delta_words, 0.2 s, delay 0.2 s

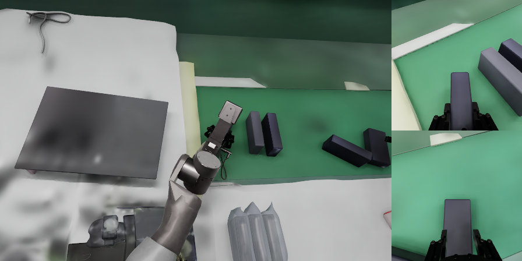R 734 626 385, 15 77 62, 97 0 -24, 42. L 174 669 409, 40 53 75, 88 1 -47, 34. Camera 682, 11 85 51, 99 -13 0

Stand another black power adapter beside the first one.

R right 0 tipaway 0 open 1 L right 27 up 19 away 6 ccw 14 close 34
